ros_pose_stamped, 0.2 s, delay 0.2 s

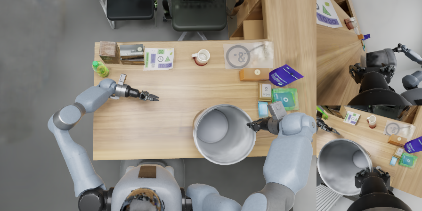R 312 -475 1091, 5 12 -99, 37 -93 -9, 16. L 453 -50 908, -23 -97 -6, -29 1 96, 103. Camera 284 -42 2089, 11 0 -99, 0 -100 0
right_pose: {position: {x: 0.3116, y: -0.4745, z: 1.0905}, orientation: {x: -0.981, y: -0.186, z: -0.035, w: 0.052}}
right_gripper: {position: 0.0163}
left_pose: {position: {x: 0.4528, y: -0.0501, z: 0.9081}, orientation: {x: 0.703, y: -0.185, z: 0.018, w: 0.686}}
left_gripper: {position: 0.1032}

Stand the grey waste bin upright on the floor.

right_pose: {position: {x: 0.2756, y: -0.4855, z: 1.0995}, orientation: {x: -0.957, y: -0.283, z: -0.005, w: 0.055}}
right_gripper: {position: 0.0000}
left_pose: {position: {x: 0.4529, y: -0.0501, z: 0.9081}, orientation: {x: 0.703, y: -0.186, z: 0.018, w: 0.686}}
